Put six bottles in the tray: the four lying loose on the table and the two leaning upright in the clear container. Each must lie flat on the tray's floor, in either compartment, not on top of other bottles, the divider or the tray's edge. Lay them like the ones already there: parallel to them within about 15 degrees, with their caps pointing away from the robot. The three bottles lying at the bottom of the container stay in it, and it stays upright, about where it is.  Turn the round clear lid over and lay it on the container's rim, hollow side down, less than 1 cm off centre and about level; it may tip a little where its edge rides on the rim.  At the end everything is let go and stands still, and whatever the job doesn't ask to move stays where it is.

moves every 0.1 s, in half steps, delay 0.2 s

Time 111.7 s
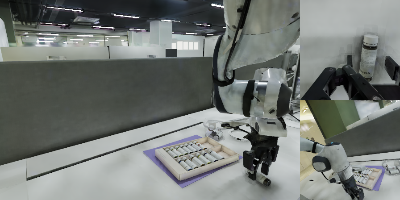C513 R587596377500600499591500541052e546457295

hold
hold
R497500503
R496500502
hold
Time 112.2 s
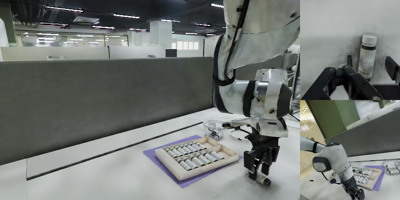C513 R587596377499600499591501541052e546456296

hold
hold
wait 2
R500500500499500498460
R500500500499500498460
R502500499499500498460
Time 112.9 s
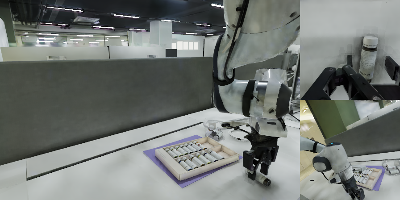C513 R587596377499600499591501541051e546456296

R502500499499500498460
R502500499499500498468
R502500499499500498476
R502476499499500498477
R503452501499500498477
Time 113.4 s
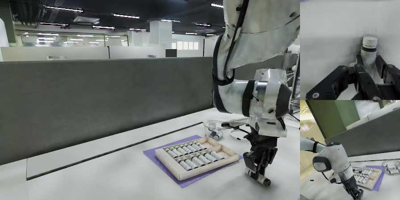C513 R586596378499600499591501541023e546456296

R494404518497502497490
R483362531495502498490
R458378561484504498490
R439410584475506497490
R434460607472506494490
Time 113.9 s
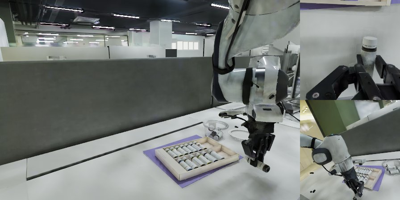C513 R587584383504600499590497543022e548452296

R441494628470506491490
R461538609474504489490
R478578583478504488490
R493596546483502485490
R499596524488502486490
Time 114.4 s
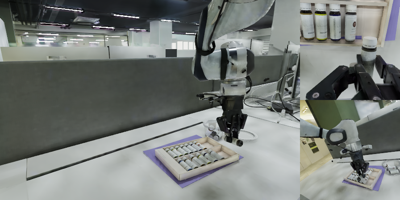C513 R574576403502599487591503542022e550452308

R499568507491502489490
R496540500492502492490
R495518498494502496490
R494508496495504498490
R495504493494504500490
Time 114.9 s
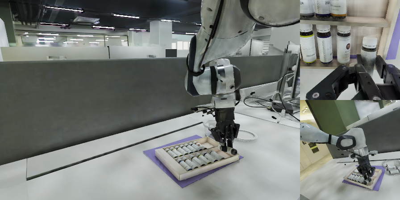C513 R574589408508598483590500543022e548463318

R497504493494506500490
R500504494496504500490
R502504499
hold
hold
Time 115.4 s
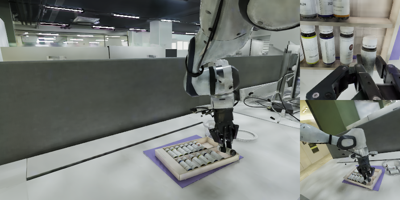C513 R573589408508598481591501541022e548464319

hold
hold
hold
hold
hold
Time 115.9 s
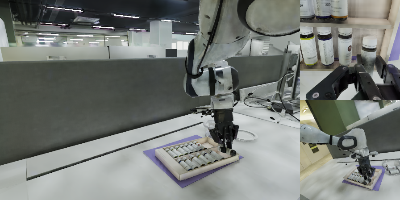C513 R573590408508598480591500541022e548466319

R498498496
R498498496
R498498496
R498498496
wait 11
R496498512
R494496522500502500490
R492496527503502501490
R490500528
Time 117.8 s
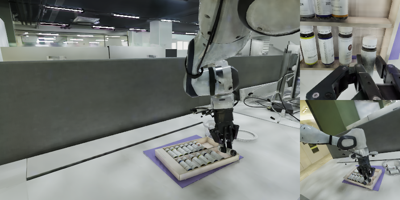C513 R573589408509598481591500541022e548466318

R493506525508502503490
R496510521511502506490
R499514520516500508490
R504516514520498507490
R505520507520496507490
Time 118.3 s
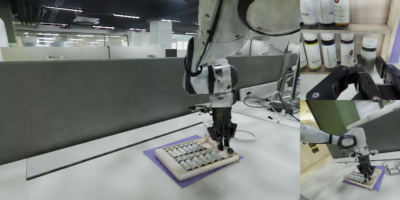C513 R571589411506599484592501539022e548466318

R503522503522496506490
R501522502519494505490
R501522502515494505490
R500522500512494504490
R502522499509494505490
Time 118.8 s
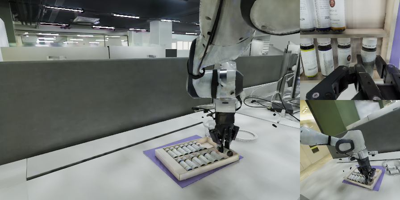C513 R572591411502600494593500537022e546466315

R502520499506494504490
R502516499505494502490
R502514499503494501490
R502510499503494501490
R503510501
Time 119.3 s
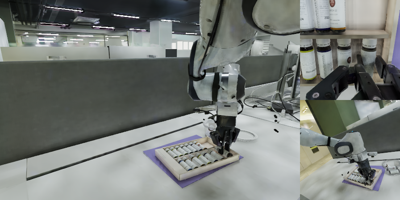C513 R572593411500600498593501538022e546466314

R503510501
R503508501
R501504502
hold
hold
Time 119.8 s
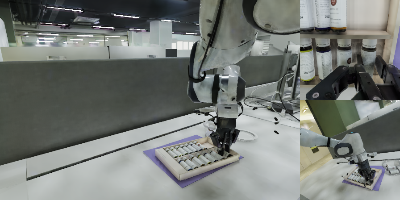C513 R572594411501600499592500540022e546466314

hold
hold
hold
hold
hold
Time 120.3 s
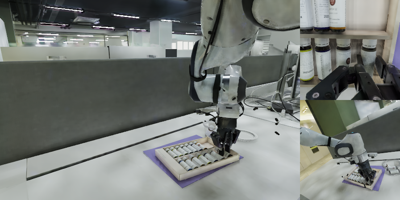C513 R572595411499600499592501540022e547465315

R498500501499500498514
hold
hold
R500498500499500498496
R502480499501500497490
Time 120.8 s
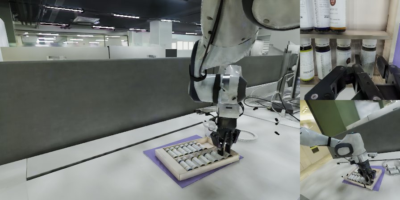C513 R572594411499600499592501540032e547465315

R504460498501500497490
R503424501500496500500
R502394499501494502500
R504402516499460513500
R505424528499426524500
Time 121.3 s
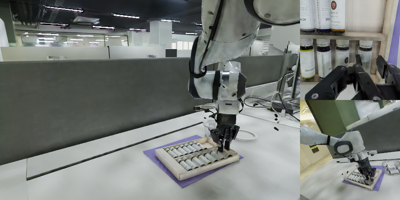C513 R573589414500600501591499542026e548463315

R511450543500400530500
R518464555501390534500
R517470567505386539500
R509474574511382541500
R501474575517382541500
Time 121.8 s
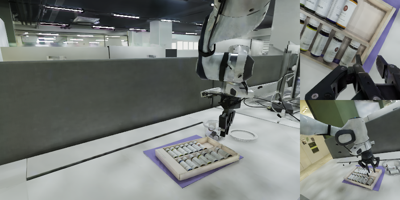C513 R575577422488599501558506581026e554453321

R496476575522382543500
R491476573528384542500
R491480573533386543500
R494480574537388543500
R494482574542390545500
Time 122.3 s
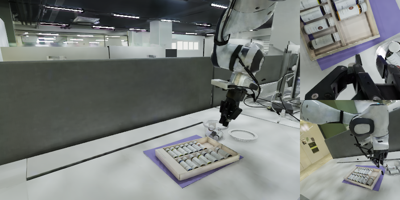C513 R580571436467594498486498599026e568450339

R496488569542398543500
R496494562540406540500
R494526544527430530500
R490558528517452519500
R484568509506472510500
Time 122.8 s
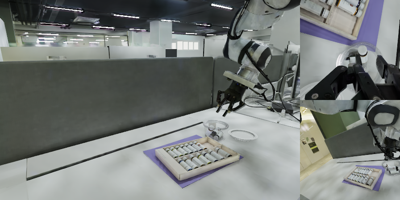C513 R582564450447585495435463566026e582452352

R481564497498482505500
R481548491494490502500
R485534491494492502500
R490528491494496502500
R491526489493496503500
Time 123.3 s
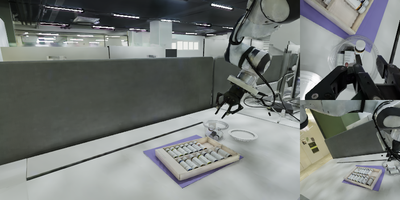C513 R581569454444582493428455553026e587457357

R494526492494498502500
R500520494
R502512499
hold
R503494501
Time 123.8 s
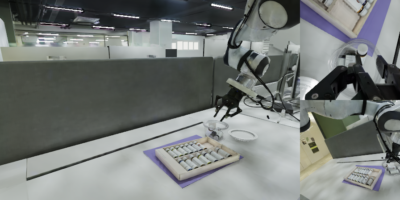C513 R580572452442581490428455553026e586460358

R503492501
R500494500
R499496498
R497498497
R497498497
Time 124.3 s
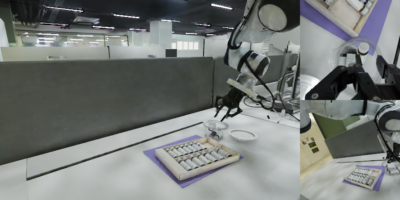C513 R580572453443581490428455553026e586461358

R497498497
R497498497
R497498497
R497498497
R497498497
R497498497
R498498496
R498498496
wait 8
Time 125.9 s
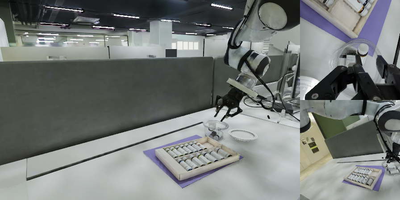C513 R580572452442581490428455553026e586461358

R491512499
R484524498
R477532497
R476540499
R481540501
R489538505
R497536508504500494500
R499532509504500494500
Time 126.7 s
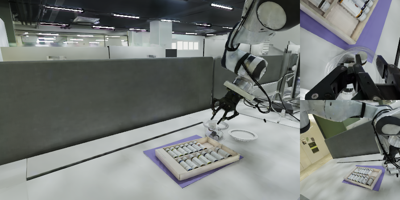C513 R575575450441580489429455553026e584461358

R499532509
R499532509
R499532509
R499532509
R502528510
